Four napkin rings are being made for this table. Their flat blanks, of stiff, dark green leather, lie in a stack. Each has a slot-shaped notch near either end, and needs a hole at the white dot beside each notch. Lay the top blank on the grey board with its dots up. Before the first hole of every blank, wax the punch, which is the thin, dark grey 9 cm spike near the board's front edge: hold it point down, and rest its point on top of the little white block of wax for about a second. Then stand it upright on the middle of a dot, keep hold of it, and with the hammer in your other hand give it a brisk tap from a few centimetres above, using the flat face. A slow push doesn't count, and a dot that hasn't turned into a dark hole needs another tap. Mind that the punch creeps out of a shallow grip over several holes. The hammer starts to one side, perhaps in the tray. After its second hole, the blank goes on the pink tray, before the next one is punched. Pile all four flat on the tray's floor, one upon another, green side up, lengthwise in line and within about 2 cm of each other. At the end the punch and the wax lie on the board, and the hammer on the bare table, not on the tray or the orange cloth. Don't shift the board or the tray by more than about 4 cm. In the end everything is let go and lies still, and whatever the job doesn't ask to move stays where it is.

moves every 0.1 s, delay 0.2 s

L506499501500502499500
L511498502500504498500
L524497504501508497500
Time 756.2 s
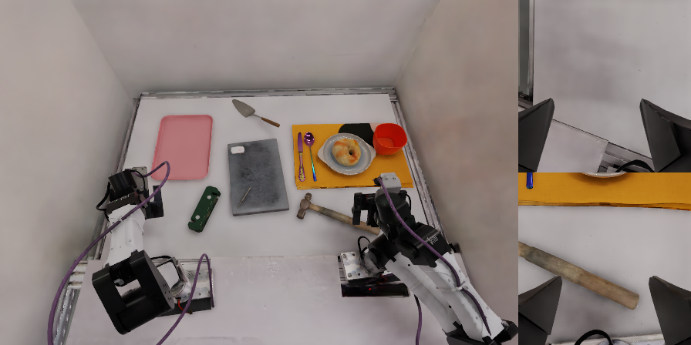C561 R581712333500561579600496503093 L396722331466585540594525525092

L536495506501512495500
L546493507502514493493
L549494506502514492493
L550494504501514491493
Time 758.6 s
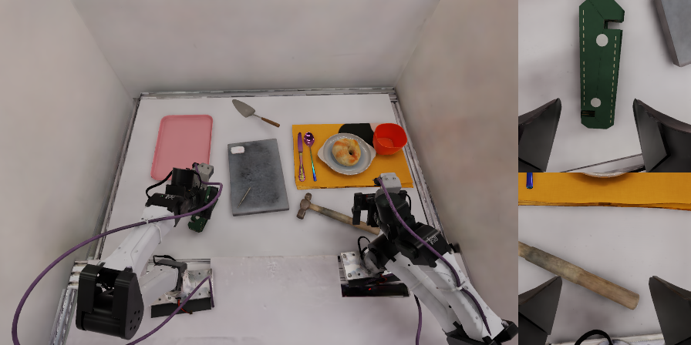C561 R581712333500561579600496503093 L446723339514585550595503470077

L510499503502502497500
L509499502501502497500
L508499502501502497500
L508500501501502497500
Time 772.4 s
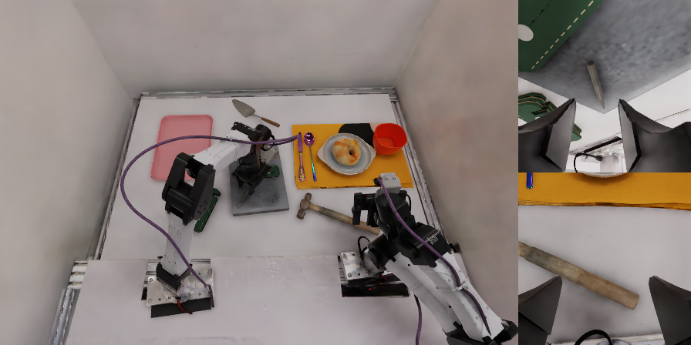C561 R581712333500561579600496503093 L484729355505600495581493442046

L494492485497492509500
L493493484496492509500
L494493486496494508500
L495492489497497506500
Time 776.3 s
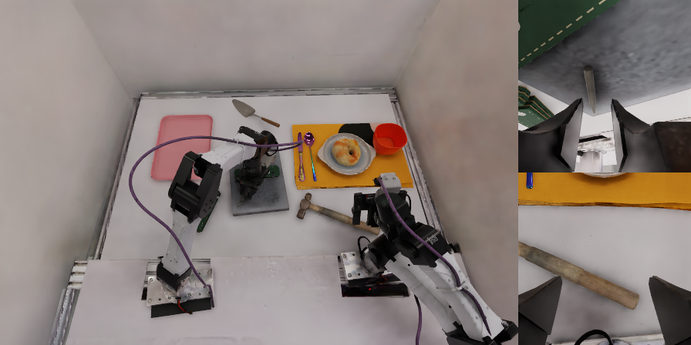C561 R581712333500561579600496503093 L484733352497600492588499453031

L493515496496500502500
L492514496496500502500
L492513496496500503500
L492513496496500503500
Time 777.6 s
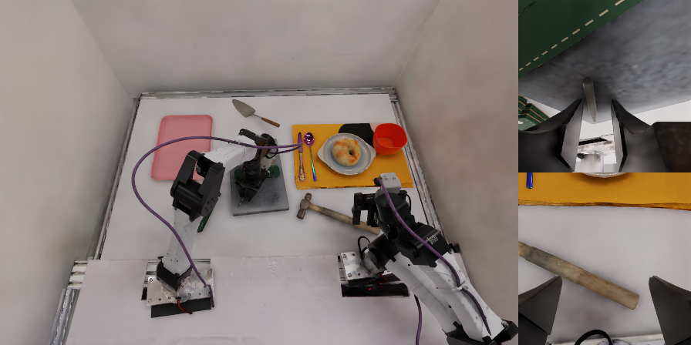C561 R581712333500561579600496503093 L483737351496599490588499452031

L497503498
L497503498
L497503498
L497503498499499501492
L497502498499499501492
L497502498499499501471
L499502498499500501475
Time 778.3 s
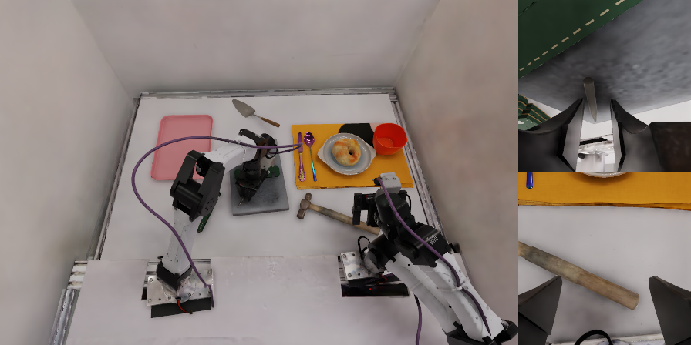C561 R581712333500561579600496503093 L483737351496599490588499452027

L500502498500500501485
L499501499500500501494
L499501499500500501494
L499501499500500501494
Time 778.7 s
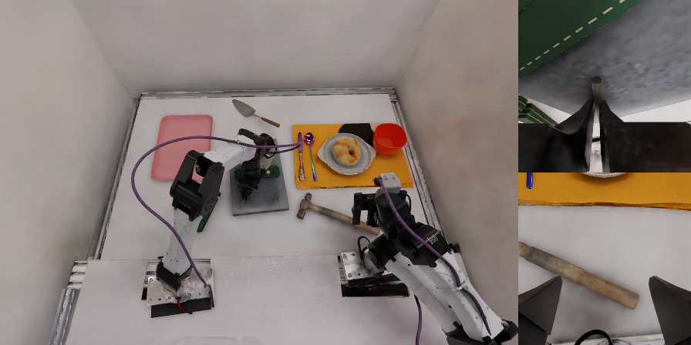C561 R581712333500561579600496503093 L482737351496599489588498453008

L499486499
L499471499
L499466499
L501461501
L505454507508501494494
L506449510512503489494
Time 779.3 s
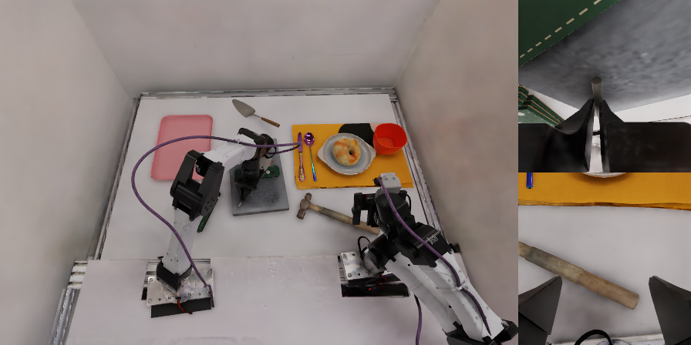C561 R581712333500561579600496503093 L481735350493599486588500453008

R496501501499497499493 L506443513518505484494
R492502502497494498493 L507437517523506479494
R483503504494488497491 L509437520527507476494
R474504507492481495500 L513441523528508474494
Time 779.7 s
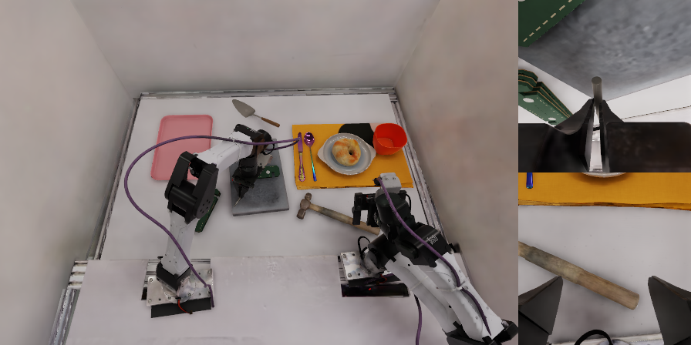C561 R581712333500562579600496504088 L479728350495599491587499450008

R467503509491477495493 L515444523528509473494
R462500511492474496500 L517445524528510472494
R460497513493473498493 L518446527529510471494
R459493515494473499500 L518446530529511471494
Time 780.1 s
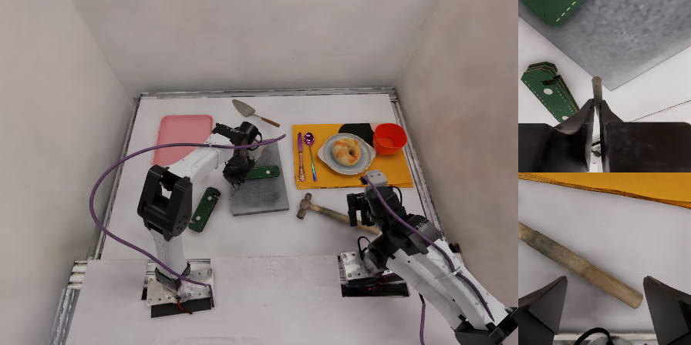C561 R576716333494572569598489519080 L476718353511599509583496445008

R458491515495472500494 L518451537530511471494
R458492515494472499500 L517455541531512471494
R457493514494471499494 L516458545532512471494
R457493514494471499500 L517457547533513471494
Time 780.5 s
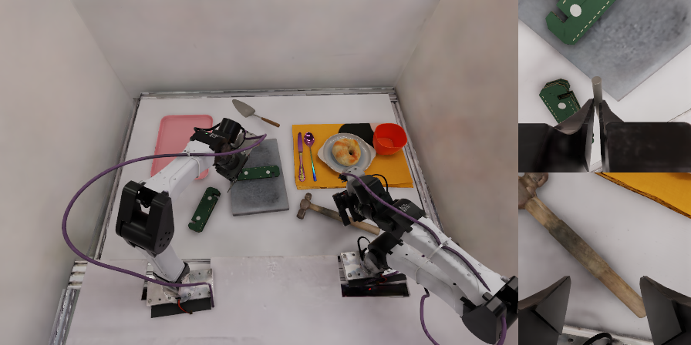C561 R567719335484581556590488542073 L475712358529592525579492439008

R458495513494471500493 L518452549535513470494
R460496512494472500495 L519448550537514470494
R463501511493472500493 L518445550538514470494
R465507509492472499500 L518441550539515471494
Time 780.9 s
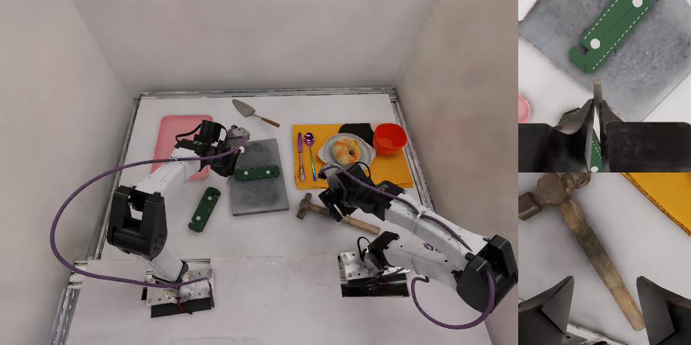C561 R558721338477588541576490564065 L473714368547580538574488434008

R475505506495479500494 L520441539533513477494
R476507505495478501500 L519442538533513478494
R476508505495478501500 L517447537532514478494
R476508506494479500500 L514452539533515476494
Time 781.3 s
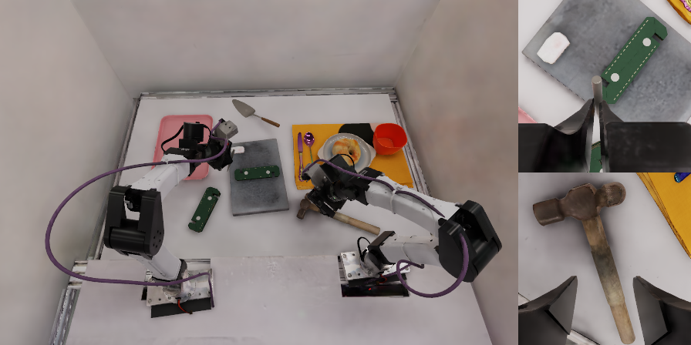C561 R551725340474593526560494580058 L472711379562560551569489428008

R478507504495481500500 L509453541534514475494
R483501502497487502500 L509450540534514476494
R487496501499491504500 L511447537535514477494
R490494501500494504500 L512454533530513482493
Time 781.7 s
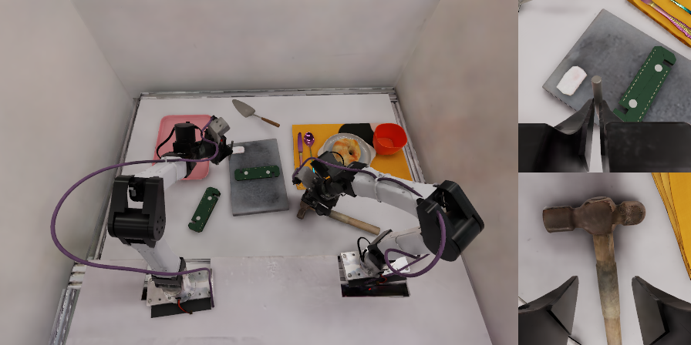C561 R547729341474595515546498589057 L472711389573539556563491423008

R492494501500496503500 L511462527526511486493
R493495501500497503500 L511464519521510490493
R493494501500497503500 L510463515519509493493
R494495500500498503500 L509461513518507495493
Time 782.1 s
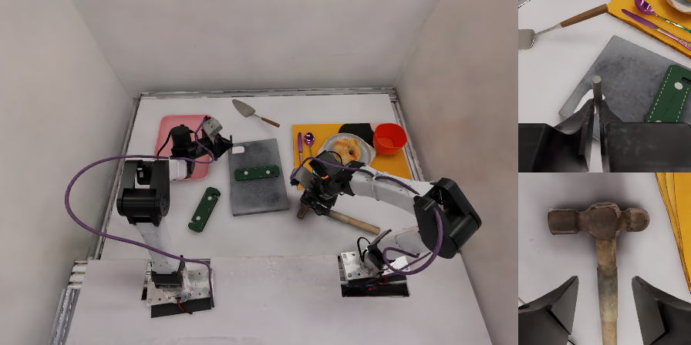C561 R546729341473595514542499591057 L472715397580521556559494419008

R496497499 L509462513517507496493
R498499498 L508465512516506496493
L508467511514506497493
L507464510514505497493
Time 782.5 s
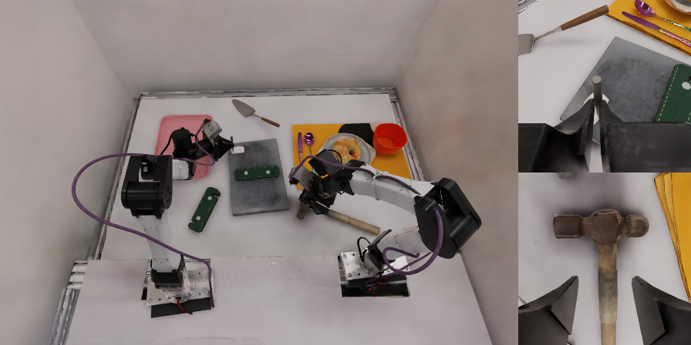C561 R544728342470595513541500591057 L472717399582517555557496418008

L507463509514505497493
L507464509514505497493
L508467508513505497493
L508468508512505497493
